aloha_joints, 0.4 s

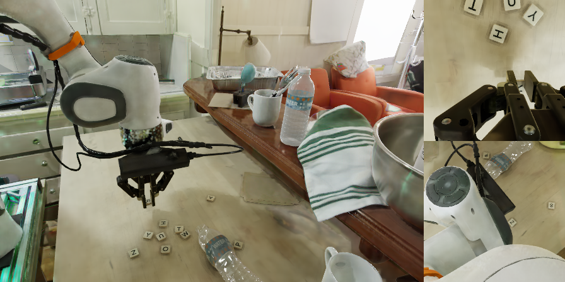R joints 9 -6 -22 -161 -6 155 -97, 362 -81 43, -1 0 -100, -100 4 1, 17. Camera 280 -588 474, 40 79 -46, 90 -43 3
[0.150, -0.107, -0.386, -2.811, -0.099, 2.710, -1.694, 0.20]

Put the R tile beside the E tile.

[0.172, -0.022, -0.384, -2.808, -0.035, 2.796, -1.774, 0.00]
